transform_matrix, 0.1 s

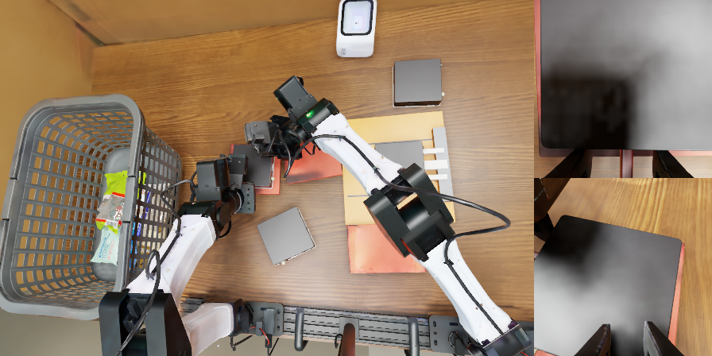R 388 205 49, -17 75 -64, 98 22 -1, 21. L 292 259 30, 36 0 -93, -3 -100 -1, 35. Camera 145 -11 858, 21 24 -95, 4 -97 -24
right matrix: -0.137 0.975 -0.175 0.388 0.626 0.222 0.748 0.205 0.768 -0.007 -0.641 0.049; gripper: 0.021
left matrix: 0.932 -0.030 0.362 0.292 -0.033 -0.999 0.000 0.259 0.362 -0.012 -0.932 0.030; gripper: 0.035

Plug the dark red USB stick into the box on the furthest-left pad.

right matrix: -0.125 0.977 -0.175 0.387 0.653 0.214 0.727 0.201 0.747 -0.024 -0.664 0.037; gripper: 0.020
left matrix: 0.937 -0.033 0.349 0.264 -0.028 -0.999 -0.017 0.260 0.349 0.007 -0.937 0.030; gripper: 0.036
